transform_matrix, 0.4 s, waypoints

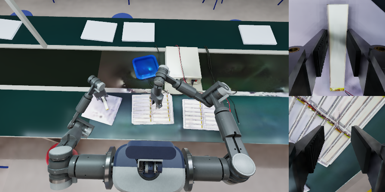R 410 -53 186, 0 0 -100, -78 -63 0, 35. L 511 355 27, 1 -1 -100, 41 -91 1, 23. Camera -19 22 1275, 42 0 -91, 2 -100 1
right matrix: 0.626 -0.780 -0.002 0.410 -0.780 -0.626 -0.004 -0.053 0.001 0.004 -1.000 0.186; gripper: 0.035
left matrix: 0.914 0.407 0.010 0.511 0.407 -0.913 -0.010 0.355 0.005 0.013 -1.000 0.027; gripper: 0.023

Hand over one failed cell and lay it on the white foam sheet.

right matrix: 0.630 -0.777 -0.005 0.411 -0.777 -0.630 -0.002 -0.053 -0.001 0.005 -1.000 0.187; gripper: 0.037
left matrix: 0.909 0.417 0.003 0.512 0.417 -0.909 -0.011 0.354 -0.002 0.011 -1.000 0.023; gripper: 0.011
